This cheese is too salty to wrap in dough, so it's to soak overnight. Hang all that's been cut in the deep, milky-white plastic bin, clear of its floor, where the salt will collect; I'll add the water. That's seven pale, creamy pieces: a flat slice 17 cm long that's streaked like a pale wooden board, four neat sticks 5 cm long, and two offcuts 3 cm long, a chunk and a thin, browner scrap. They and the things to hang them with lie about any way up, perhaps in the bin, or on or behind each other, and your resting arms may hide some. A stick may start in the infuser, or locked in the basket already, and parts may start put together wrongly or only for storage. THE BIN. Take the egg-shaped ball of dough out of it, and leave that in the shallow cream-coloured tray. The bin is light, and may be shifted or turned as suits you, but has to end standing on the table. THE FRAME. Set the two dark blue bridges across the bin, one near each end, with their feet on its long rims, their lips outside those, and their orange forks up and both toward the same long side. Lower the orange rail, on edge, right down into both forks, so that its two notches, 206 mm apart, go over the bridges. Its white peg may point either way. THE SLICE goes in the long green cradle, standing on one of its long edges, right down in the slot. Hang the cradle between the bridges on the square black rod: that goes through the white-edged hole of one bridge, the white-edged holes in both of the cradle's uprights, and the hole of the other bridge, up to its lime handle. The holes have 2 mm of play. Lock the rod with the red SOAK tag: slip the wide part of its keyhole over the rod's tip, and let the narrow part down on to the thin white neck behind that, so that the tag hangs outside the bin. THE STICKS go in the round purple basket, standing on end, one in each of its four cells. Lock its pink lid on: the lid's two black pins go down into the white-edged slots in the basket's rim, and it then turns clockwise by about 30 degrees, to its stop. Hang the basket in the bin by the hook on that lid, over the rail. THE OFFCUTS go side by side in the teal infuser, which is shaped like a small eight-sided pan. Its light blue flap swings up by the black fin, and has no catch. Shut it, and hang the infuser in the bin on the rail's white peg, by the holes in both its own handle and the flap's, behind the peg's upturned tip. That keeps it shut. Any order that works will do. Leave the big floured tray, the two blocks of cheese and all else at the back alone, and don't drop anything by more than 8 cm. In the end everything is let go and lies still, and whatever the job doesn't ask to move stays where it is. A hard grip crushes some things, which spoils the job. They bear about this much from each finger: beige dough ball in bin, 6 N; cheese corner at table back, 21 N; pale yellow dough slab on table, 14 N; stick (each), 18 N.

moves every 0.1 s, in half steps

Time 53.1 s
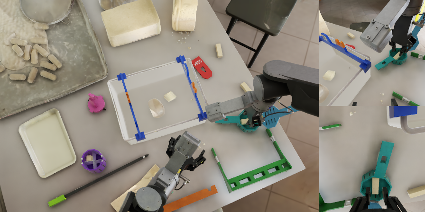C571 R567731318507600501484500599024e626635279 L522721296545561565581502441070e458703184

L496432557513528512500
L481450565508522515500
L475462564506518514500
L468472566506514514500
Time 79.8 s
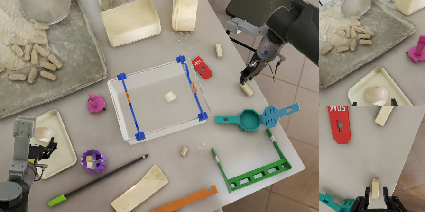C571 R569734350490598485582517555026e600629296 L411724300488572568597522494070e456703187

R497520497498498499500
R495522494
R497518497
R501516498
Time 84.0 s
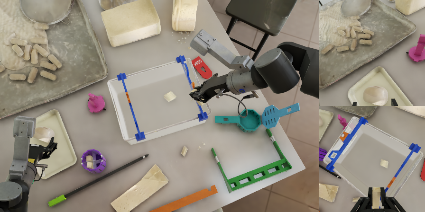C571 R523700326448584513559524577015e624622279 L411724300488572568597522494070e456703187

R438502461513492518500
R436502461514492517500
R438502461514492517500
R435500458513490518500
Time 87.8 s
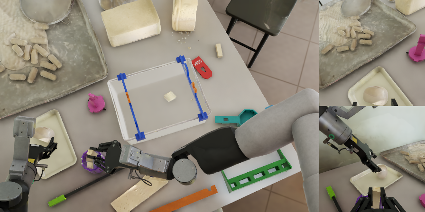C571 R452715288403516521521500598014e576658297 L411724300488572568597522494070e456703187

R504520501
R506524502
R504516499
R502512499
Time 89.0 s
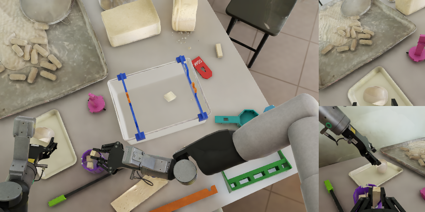C571 R452722289403516521521500598014e575662295 L411724300488572568597522494070e456703187

R501502498500500500514
R501502498500500500513
R501502498500500500509
hold
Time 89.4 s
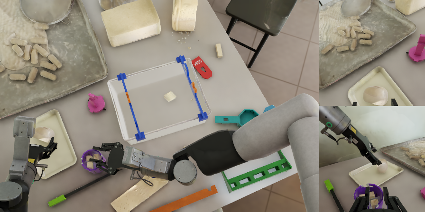C571 R452722288403516521521500598026e575662295 L411724300488572568597522494070e456703187

hold
hold
R521474500
R542448500501498498500
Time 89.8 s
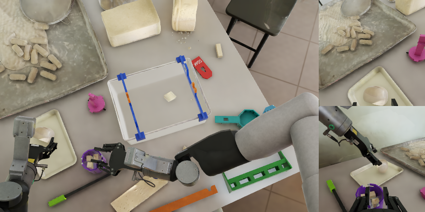C571 R455719287403516520521500598026e578658296 L411724300488572568597522494070e456703187

R553432524510488488500
R556428545518480482500
R556422566524480482500
R556424564525478480500e588410490
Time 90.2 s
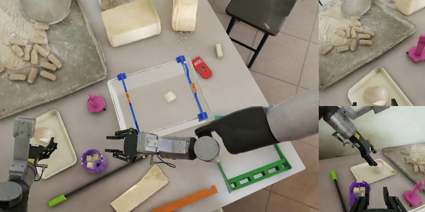C571 R466708294404527508504488599026e592641298 L411724300488572568597522494070e456703187

R554434566523478479500e583426480
R553436569521480483500
R552448565521482483500
R552460565522482481500
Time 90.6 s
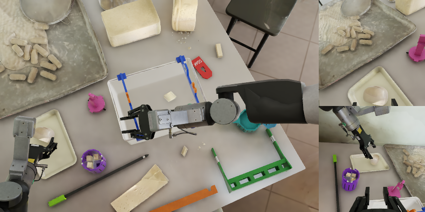C571 R477698304409541496485475596026e604629294 L411724300488572568597522494070e456703187

R533476545516488488500
R534480547516488488500e520488487
R547490547518482482500e520488489
R530484546513492491500
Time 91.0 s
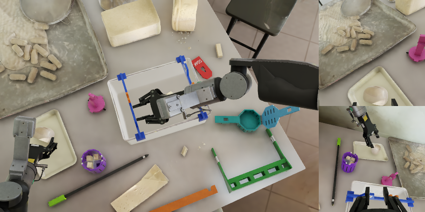C571 R485696312414551491471467590026e608625292 L411724300488572568597522494070e456703187

R529488544513490489500
R543496546518480482500
R530492542513488489500
R530492540514488487500
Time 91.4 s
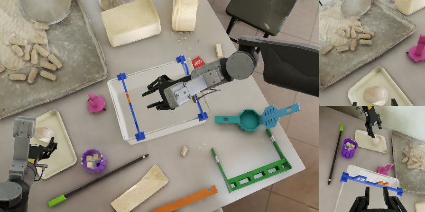C571 R492696319421560487459462583026e608622292 L411724300488572568597522494070e456703187

R544500542516480482500
R530492540513488489500e498500501
R530496540514488487500e498502501
R544498544515482484500
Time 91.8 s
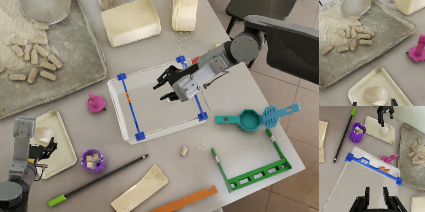C571 R500696326430570484444460573026e606621292 L411724300488572568597522494070e456703187

R529494537512488489500
R528492539513488489500
R542496543518480482500
R529496537512488489500
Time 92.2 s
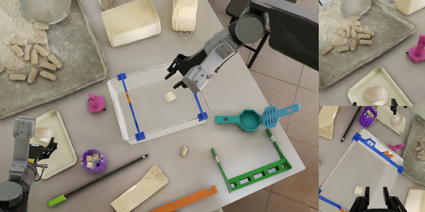C571 R507696334439578484433460562026e603619293 L411724300488572568597522494070e456703187

R529494537512488489500
R545500544518480482500
R531496536514488487500
R529496536512488487500
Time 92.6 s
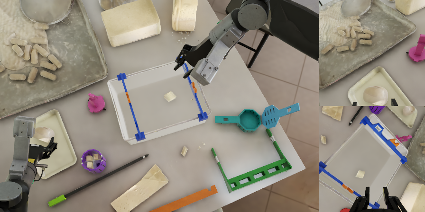C571 R514696340449585486423462551026e600617294 L411724300488572568597522494070e456703187

R544498544516480482500
R529496536512488489500
R529498536512488489500
R545506544518480482500
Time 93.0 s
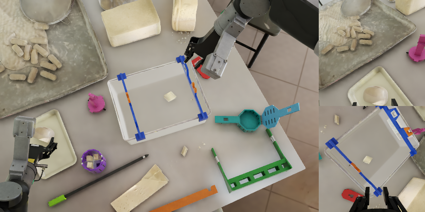C571 R522696348460591489413466537026e596616295 L411724300488572568597522494070e456703187

R532504534512488487500
R529512529510488488500
R541524539515482484500
R532520532512488487500
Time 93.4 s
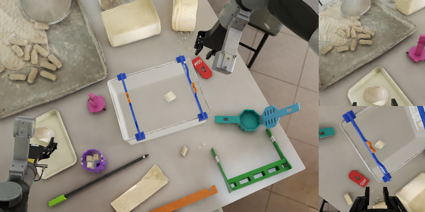C571 R529699355469595494407472525026e593616297 L411724300488572568597522494070e456703187

R528526527510488488500
R536538535512484487500
R534542533512486487500
R531548530510488486500
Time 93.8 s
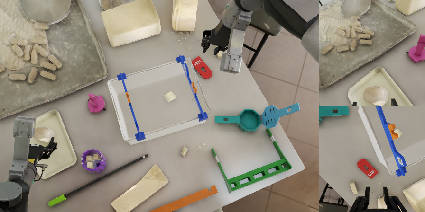C571 R536705361479598499403479513026e590618298 L411724300488572568597522494070e456703187

R530554527510486488500e491538508
R533560528510486486500e493542508
R515538515506494495500
R515538515506494495500
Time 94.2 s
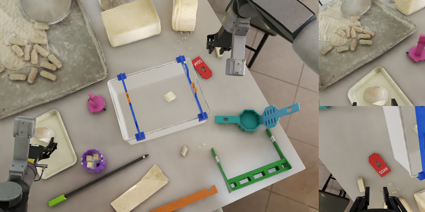C571 R542715366487599504401487504026e588625299 L411724300488572568597522494070e456703187

R520548525509490492500
R525558522507488490500
R515540513504492493500
R514532510504496495500
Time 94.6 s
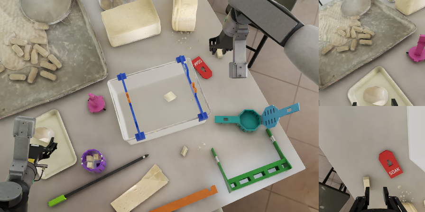C571 R546724371492599510400493495026e585630300 L411724300488572568597522494070e456703187

R515532515506494493500
R515532513506494493500
R512526510503496497500
R510520509503498497500
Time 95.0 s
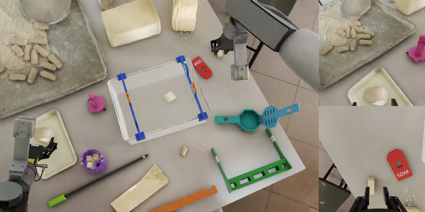C571 R549730374496599513400497491026e583633301 L411724300488572568597522494070e456703187

R508516507
R505512506502498499500
R507512506503496497500
R507512506
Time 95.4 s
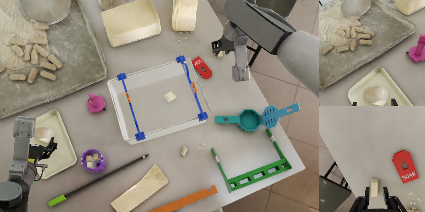C571 R550732375497599514401499489026e582634301 L411724300488572568597522494070e456703187

R505512506
R505510506502498499500
R502506501
hold
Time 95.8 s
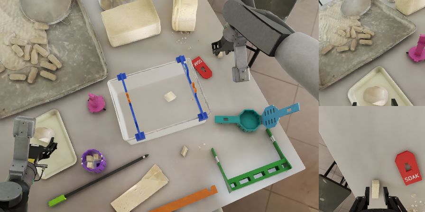C571 R550734375498599515401500488026e582635301 L411724300488572568597522494070e456703187

hold
R501498502
R501498502
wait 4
R499510502
R499520504
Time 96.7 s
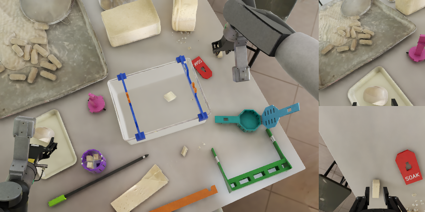C571 R551735376497599516401499488026e581636301 L411724300488572568597522494070e456703187

R498526501499502498500
R498522499
R499518498
R501518498
